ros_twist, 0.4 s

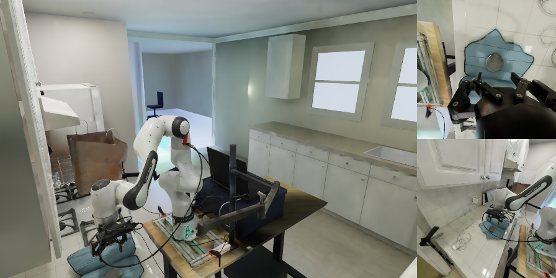R 430 131 105, 0 1 -100, 100 8 0, 83. Camera 604 1079 887, -57 -77 -28, -80 60 0

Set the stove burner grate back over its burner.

twist: {linear: {x: 0.000, y: -0.120, z: 0.017}, angular: {x: 0.01, y: 0.01, z: 0.49}}
gripper: {position: 0.063}
